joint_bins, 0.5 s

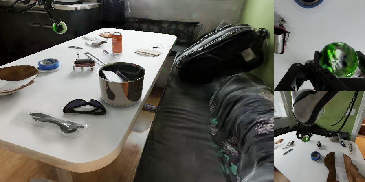R joints 45 46 -19 -79 3 137 45, 695 379 177, 28 -6 -96, 24 97 1, 66. Camera 272 -507 356, 66 56 -50, 66 -75 4

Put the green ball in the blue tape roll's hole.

149 114 117 86 120 148 160 74
